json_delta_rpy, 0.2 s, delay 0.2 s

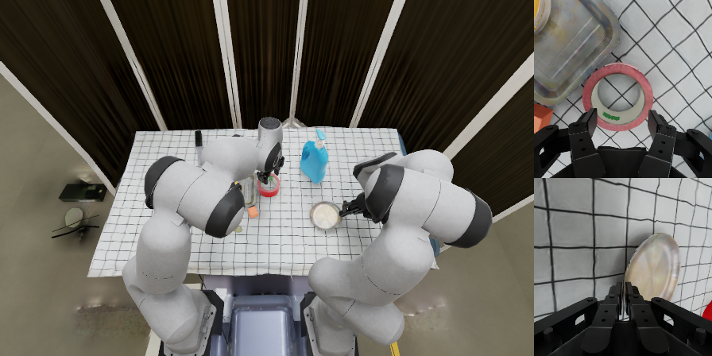R 372 -340 43, -2 50 -86, -4 86 50, 5. L 513 -36 93, -3 -2 -100, 70 -71 -1, 57. Camera -112 -34 1114, 52 1 -85, 2 -100 0

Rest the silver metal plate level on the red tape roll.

{"right": {"position": {"x": 6.2, "y": 6.9, "z": 6.2}, "rotation": {"roll": 2.6, "pitch": -0.1, "yaw": -1.1}, "grip": 0.00}, "left": {"position": {"x": -22.0, "y": 12.5, "z": 8.7}, "rotation": {"roll": 0.0, "pitch": -0.1, "yaw": -4.0}, "grip": 0.76}}
